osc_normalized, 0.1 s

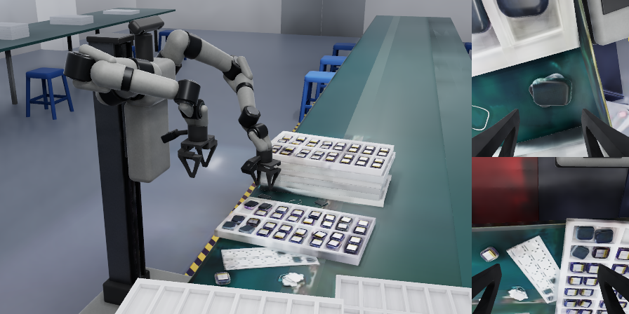R 296 -263 239, 0 -1 -100, 0 100 -1, 89. L 382 103 58, 1 0 -100, -95 31 -1, 56. Camera 930 -1647 828, -33 88 -34, 94 35 0

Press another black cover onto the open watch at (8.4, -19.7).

[0.000, 0.000, 0.000, 0.000, 0.000, 0.000, -0.98, -0.003, -0.002, -0.014, 0.000, 0.000, 0.000, -0.28]
